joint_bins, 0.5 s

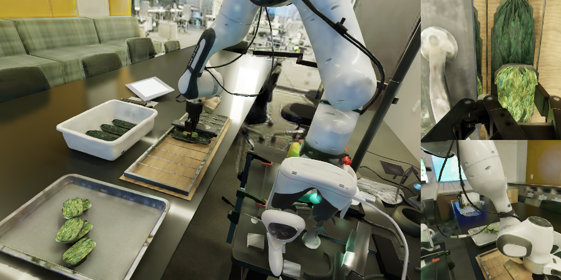R joints -8 37 -8 -124 17 161 -37, 520 -169 48, 2 0 -100, -11 99 0, 45. Camera 123 716 586, 28 -82 -50, -92 -38 12

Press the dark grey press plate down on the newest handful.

131 118 124 124 125 122 130 137
